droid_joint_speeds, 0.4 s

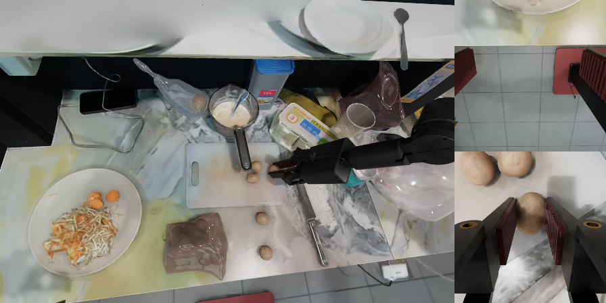R joints -29 67 49 -60 65 67 -11, 625 -52 34, 24 35 -91, 82 -57 0, 25. L joints 50 72 -95 -113 -48 143 -49, 370 463 143, 0 1 -100, -2 -100 -1, 86. Camera 433 176 618, 40 -14 -91, -10 -99 11

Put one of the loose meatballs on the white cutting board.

[-0.02, -0.02, 0.00, -0.03, 0.01, -0.01, 0.00, 0.47, 0.00, 0.00, 0.00, 0.00, 0.00, 0.00, 0.00, 0.00]
